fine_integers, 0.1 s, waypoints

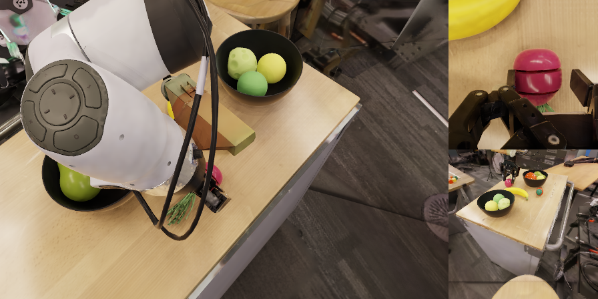R 719 -59 34, 4 32 -95, 99 -10 0, 62. Camera 879 -195 553, -30 35 -89, 76 65 0
71944,-5929,3388,-21534,-19491,-3572,6185

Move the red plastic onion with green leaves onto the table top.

71397,-6798,5687,-21617,-19423,-3560,6147
